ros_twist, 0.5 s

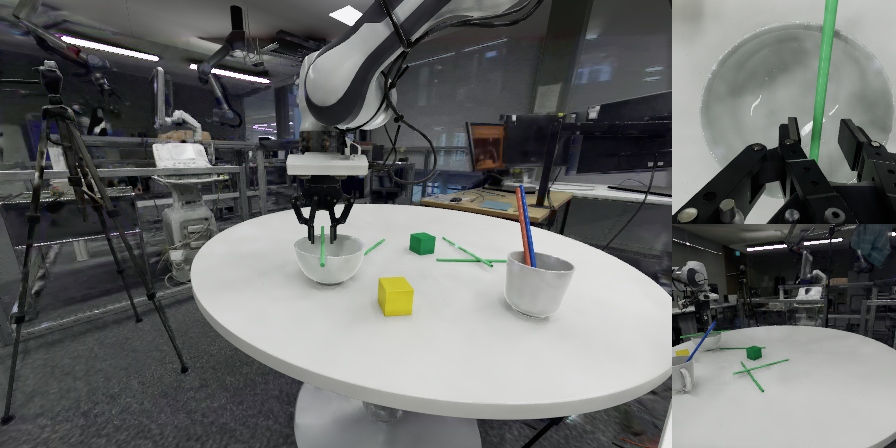R 634 298 95, 0 0 -100, 51 86 0, 36. Camera 169 570 271, 81 -53 -26, -55 -84 1

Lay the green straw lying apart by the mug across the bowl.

twist: {linear: {x: 0.014, y: -0.092, z: 0.059}, angular: {x: 0.00, y: 0.00, z: -0.22}}
gripper: {position: 0.035}
